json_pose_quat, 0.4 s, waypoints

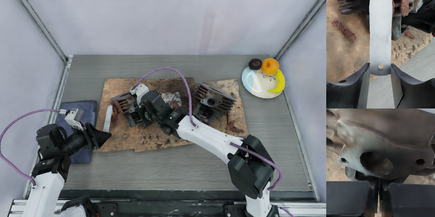R 366 123 107, 48 62 -63, 72 -69 -13, 0. L 278 254 135, 72 -55 -42, -30 -79 53, 32. Camera 38 21 842, 44 1 -90, 1 -100 -1
{"right": {"position": [0.366, 0.123, 0.107], "rotation": [0.222, -0.840, -0.328, -0.370], "gripper": 0.000}, "left": {"position": [0.278, 0.254, 0.135], "rotation": [0.320, 0.843, -0.011, 0.432], "gripper": 0.032}}

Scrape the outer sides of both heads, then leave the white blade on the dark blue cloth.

{"right": {"position": [0.370, 0.125, 0.099], "rotation": [0.223, -0.833, -0.332, -0.382]}, "left": {"position": [0.265, 0.268, 0.143], "rotation": [0.349, 0.832, -0.036, 0.430], "gripper": 0.000}}
